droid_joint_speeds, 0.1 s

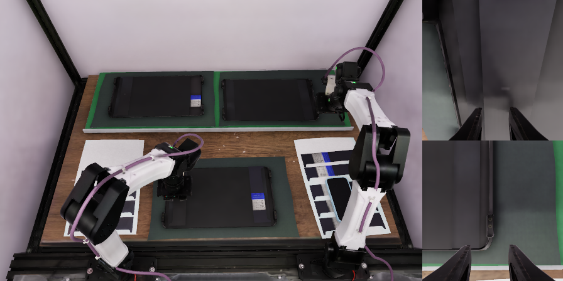R joints -7 119 98 -40 -3 -5, 511 -361 104, 49 -1 -87, -2 -100 0, 31. L joints -36 96 57 -55 1 -36, 212 153 29, -5 3 -100, 1 -100 -3, 21. Camera -161 38 953, 54 0 -84, -2 -100 -1

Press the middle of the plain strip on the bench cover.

[0.00, 0.00, 0.00, 0.00, 0.00, 0.00, 0.64, -0.03, 0.04, -0.14, 0.20, -0.01, -0.03, 0.93]
